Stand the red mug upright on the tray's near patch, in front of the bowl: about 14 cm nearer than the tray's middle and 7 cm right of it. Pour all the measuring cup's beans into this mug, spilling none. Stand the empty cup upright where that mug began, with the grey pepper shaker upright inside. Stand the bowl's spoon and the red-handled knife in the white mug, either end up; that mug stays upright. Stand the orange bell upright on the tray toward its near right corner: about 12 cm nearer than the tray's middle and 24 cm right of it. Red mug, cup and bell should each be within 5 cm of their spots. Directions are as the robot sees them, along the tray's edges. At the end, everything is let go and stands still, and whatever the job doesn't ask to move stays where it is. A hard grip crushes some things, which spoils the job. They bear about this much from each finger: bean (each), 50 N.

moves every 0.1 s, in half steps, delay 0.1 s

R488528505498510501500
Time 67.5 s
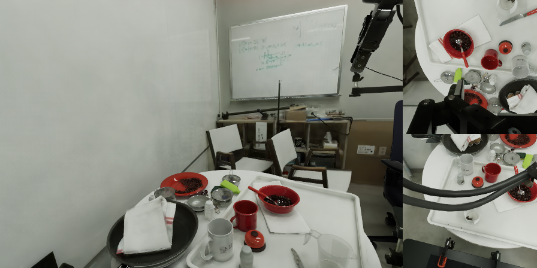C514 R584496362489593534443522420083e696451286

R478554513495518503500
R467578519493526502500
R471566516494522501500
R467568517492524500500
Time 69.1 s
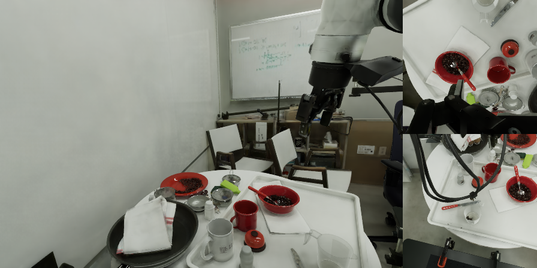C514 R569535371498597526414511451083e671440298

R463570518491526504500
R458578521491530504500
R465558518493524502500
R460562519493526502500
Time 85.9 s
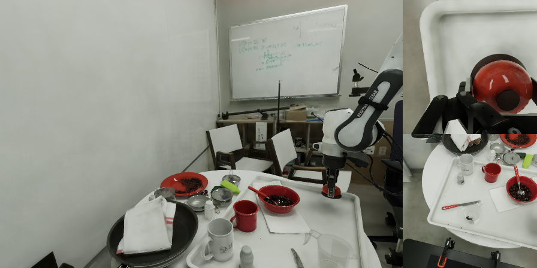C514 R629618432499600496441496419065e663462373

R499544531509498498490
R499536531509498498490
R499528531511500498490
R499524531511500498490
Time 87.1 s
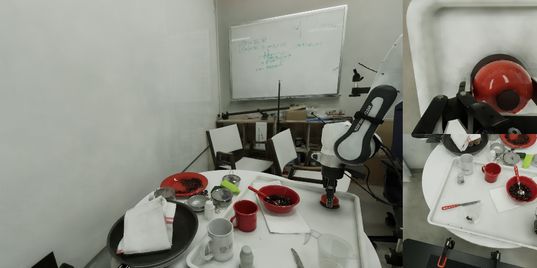C514 R629628433499600496443496418065e661470379

R502502525509502498490
R501500521507502498490
R501500515
R498500508
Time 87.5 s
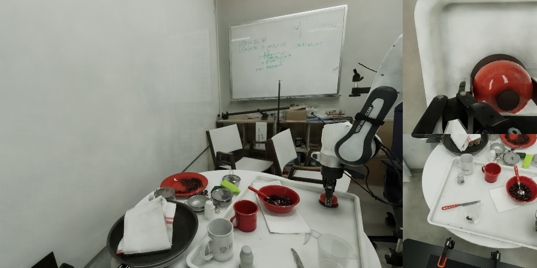C514 R629628436500600499442499419065e661470380

hold
hold
hold
hold
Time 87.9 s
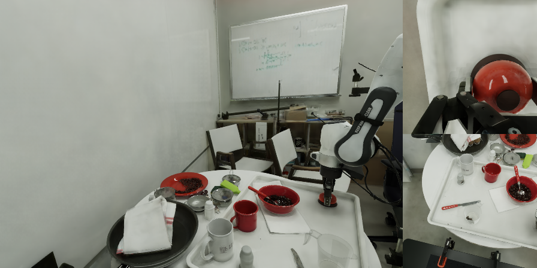C514 R629628436500600500442500419065e660471380

hold
R502500499500500500519
R502500499500500500519
R502500499500500500519
R500500498500498500513
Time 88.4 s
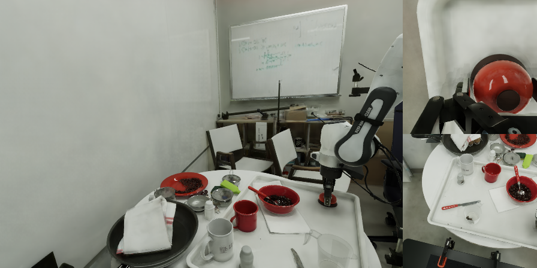C514 R629628436500600500442500419079e660471380

hold
hold
hold
hold
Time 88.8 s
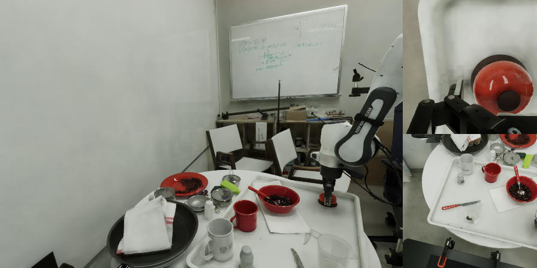C514 R629628436500600500442500419083e660470379

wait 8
R499450498
R498402500
R473390493500494500500
R455394483498490500500
R435412470497486497500
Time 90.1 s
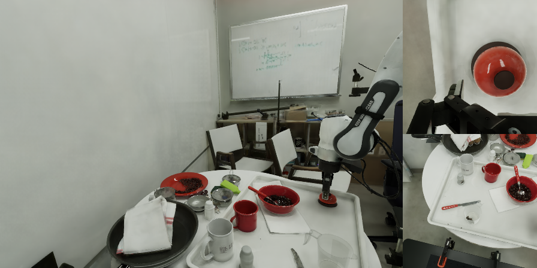C514 R626620438499600502444501417083e661466376

R450444467494490499500
R444462468494490499491
R439470471494488499491
R427472472495484497493
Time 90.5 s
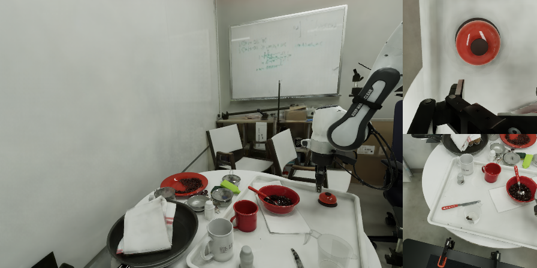C514 R615612435498600502451501413074e658461371

R437474479495488497500
R430470483495488497495
R427468486497486497495
R417468486497484497500
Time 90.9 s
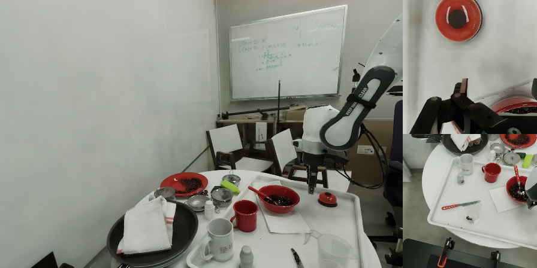C514 R605610432498600502458501409071e655461371

R433472488497488497500
R429472487495488497500
R427472488495486497500
R416470488495484497500
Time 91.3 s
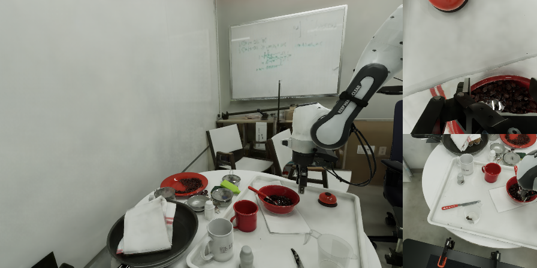C514 R593607429499600502467501405069e650460370

R431476489496488499500
R425478488494488499491
R421482487494486499491
R411480486494484499493
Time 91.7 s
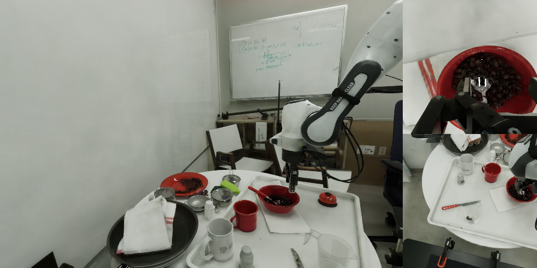C514 R582604427499600503476502403060e646461369

R424486490494488499500
R420486489494486499496
R418486490492486498495
R408484490492482498495
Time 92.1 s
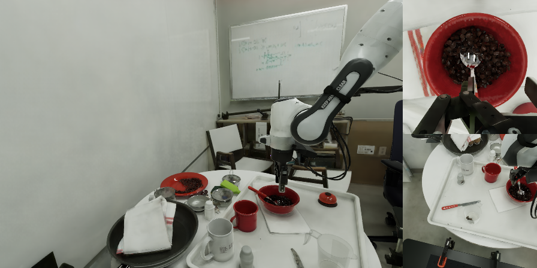C514 R570601425499600503484503401056e642462369

R422486491494486499500
R418486490494486499495
R416486490494486499495
R410484488494484499500
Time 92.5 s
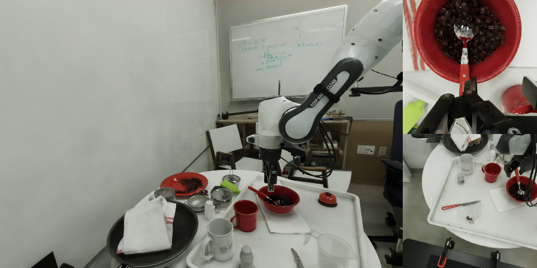C514 R558599423499600503493503400050e637464369

R422486491494486499500
R430488493494488499500
R439490495494490499500
R447492497494490499500
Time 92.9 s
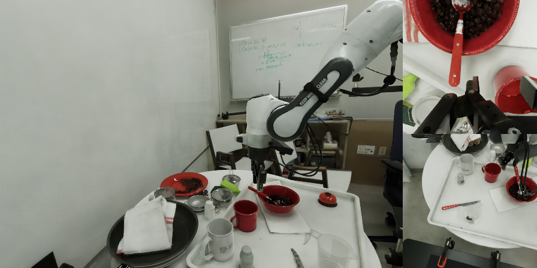C514 R549597421499600503499503400050e633466369

R453494497495492497500
R460494496495492497500
R466494498495494497500
R469494499494496499500
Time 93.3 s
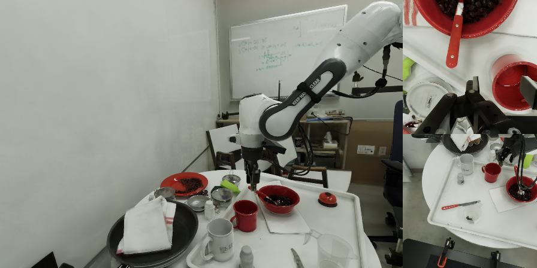C514 R542596420499600502504502400050e630468370

R471494499494496499500
R473494500494496499500
R474494498495496497500
R478494497495498497500
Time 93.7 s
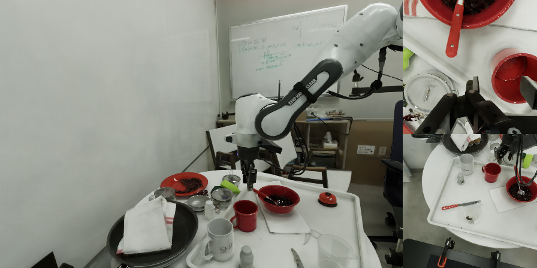C514 R539595420498600502506502400050e629470370

R484496498
R488496499
R492496500
R494496501
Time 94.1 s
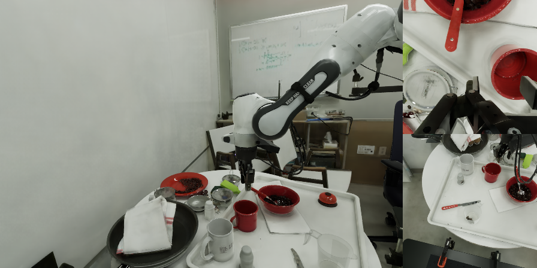C514 R538595420499600502507502400050e628470370

R494496499
R494498499
R494498499
R497500497
